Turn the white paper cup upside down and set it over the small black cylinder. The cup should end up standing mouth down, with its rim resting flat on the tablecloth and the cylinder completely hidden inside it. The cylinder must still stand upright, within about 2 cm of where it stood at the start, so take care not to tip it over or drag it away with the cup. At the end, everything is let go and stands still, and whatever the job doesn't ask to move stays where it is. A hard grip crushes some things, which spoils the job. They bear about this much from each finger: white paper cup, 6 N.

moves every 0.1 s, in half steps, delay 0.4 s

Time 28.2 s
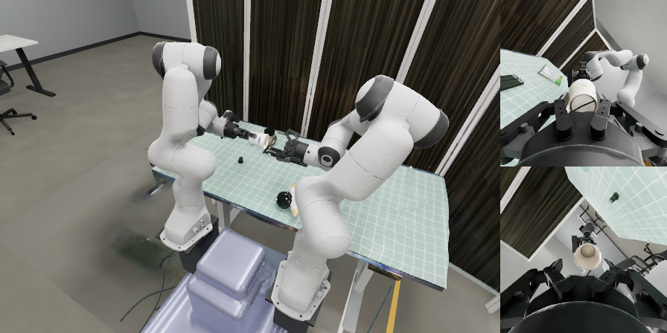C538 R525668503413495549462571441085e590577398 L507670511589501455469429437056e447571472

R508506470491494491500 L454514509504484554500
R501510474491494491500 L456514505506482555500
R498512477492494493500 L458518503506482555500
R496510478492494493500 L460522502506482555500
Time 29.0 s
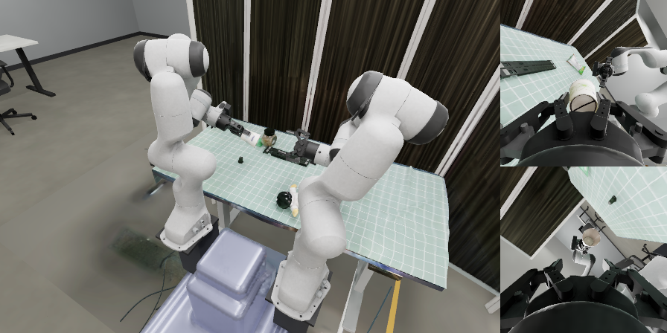C538 R533665498413496549464572440085e583572394 L497673520588536469508426433056e440565456

L468534506506482555500
L468536506506482555500
L466536508507482557500
R501498504 L467538509507482557500
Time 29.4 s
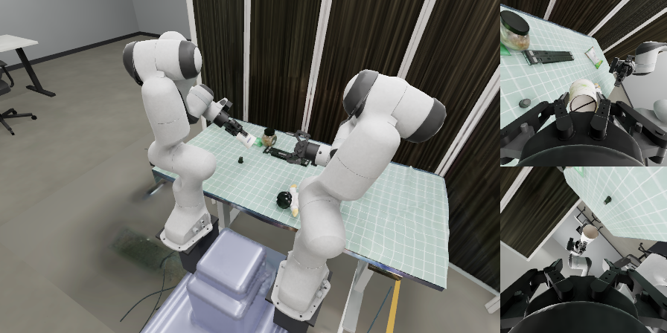C538 R533666495412500547466570438085e581571393 L492677524578559478533432434056e437563446

R502498503 L467538512508482556500
R502498503 L467540512507482554500
R501498504 L465542513507482554500
R502498503 L467542512507482554500
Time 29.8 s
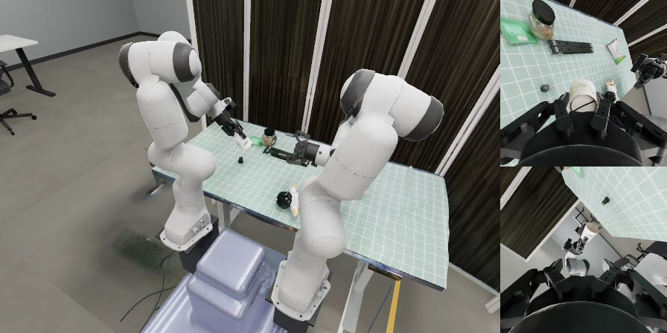C538 R533666495412501547467570437085e579570393 L487682526562577486556445438056e436562440

R502498503 L469542512509484550500
R501498504 L477536512507488540500
R502498503 L481534511508490534500
R502498503 L484532512505492531500
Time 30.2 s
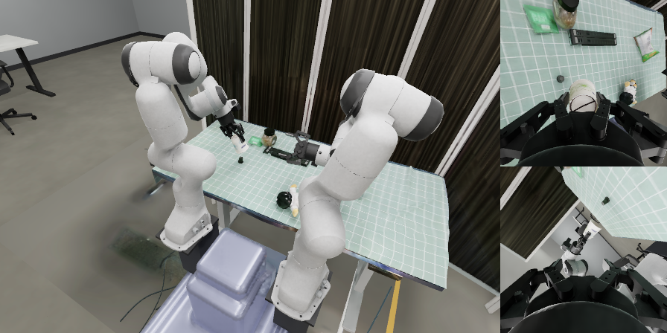C538 R533666495412501547467570437085e579570393 L483687528540591492574463444056e438562438

R502498503 L485532513507492530500
L487532512507492530500
L492524513507496522500
L494524512507494522500
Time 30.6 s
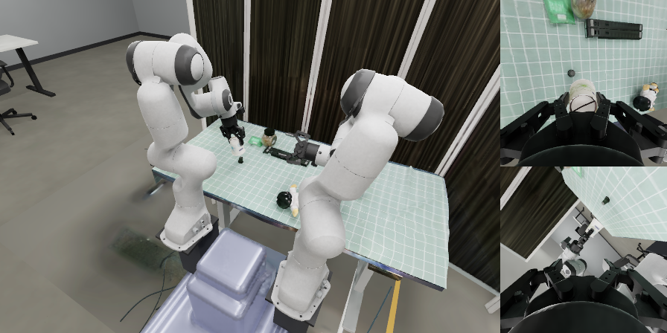C538 R533666495412501547467570437085e579570393 L481691529524597495583477448056e440562439

L495522514507494527500
L498518514508496521500
L502514516507498512500
L505510516505500506500
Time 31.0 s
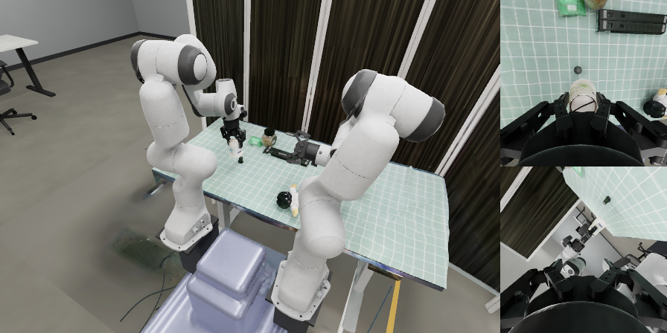C538 R533666495412500547466570437085e580571393 L479694529510599497588490453056e442562441

L500508517505502504500
L500506517505504504500
L502506516505504504500
L502506513
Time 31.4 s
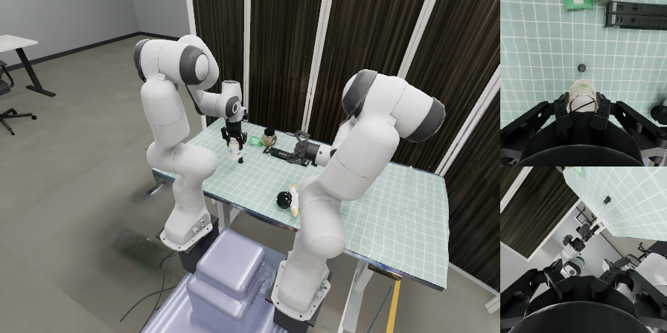C538 R533666495412500547466570437085e580571393 L479696528502600498590497456056e444563442

L504504509
L502502506
hold
hold
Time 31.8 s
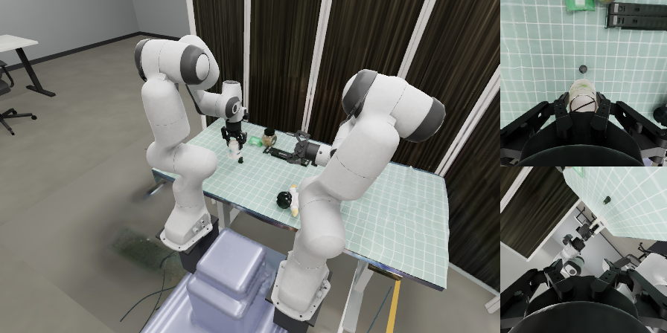C538 R533666495412500547466570437085e580571393 L478696530501600499589499455056e444563443

hold
hold
hold
L508504514
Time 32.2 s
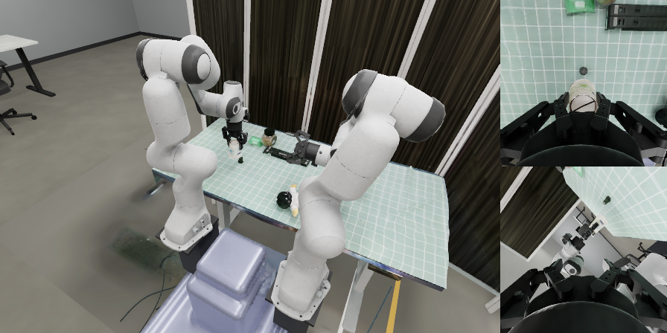C538 R533666495412500547466570437085e580571393 L479697531500600500589500454056e445563445

L518508531
L528514552
L534522564497500500500
L532542558
L527560550494500499500
L518554531
L510554517
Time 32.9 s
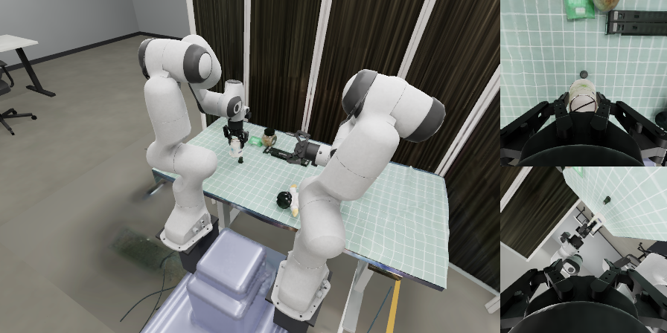C538 R533666495412500547466570437085e580571393 L481697535500600501589500454056e445563448

L505548511
L502544506
L501536504
L501530504
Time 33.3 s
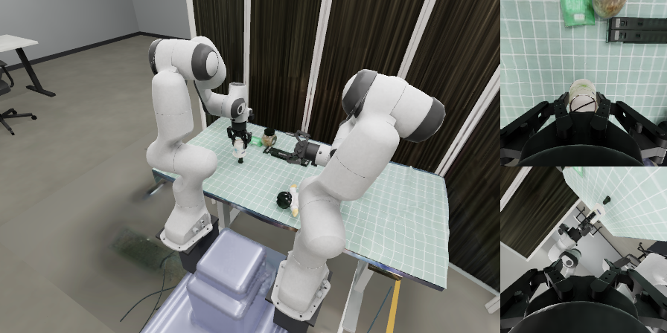C538 R533666495412500547466570437085e580571393 L484704541501600499589499454056e448566459

L499524506
L499522506
L499520506
L499516506
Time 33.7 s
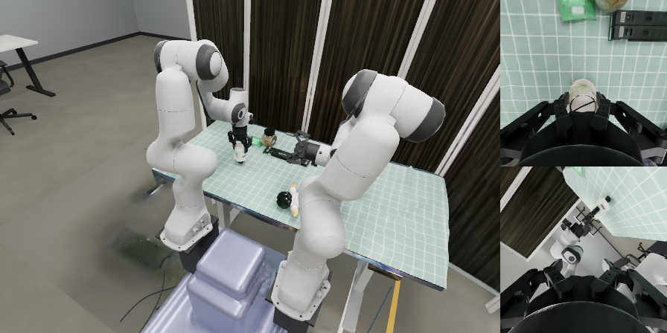C538 R533666495412500547466570437085e580571393 L485710541501600498589499454056e450568464

L498512507
L498510507
L496510505
L496510505
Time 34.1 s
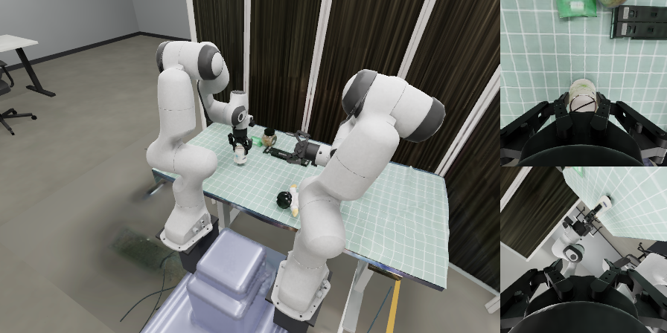C538 R533666495412500547466570437085e580571393 L485713541501600498589499454056e451569467

L496508505
L496506505
L496504505
L496502505
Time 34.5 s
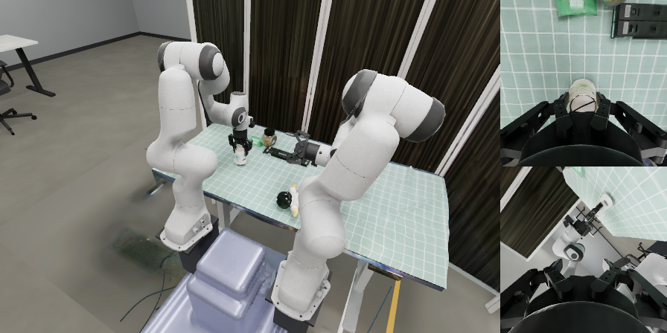C538 R533666495412500547466570437085e580571393 L485715541501600498589498454056e451570468

L496500505
hold
hold
hold
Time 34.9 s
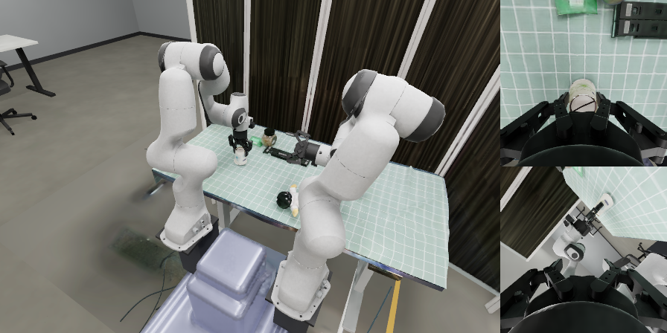C538 R533666495412500547466570437085e580571393 L485715541501600498589498454056e451570469

hold
hold
hold
hold
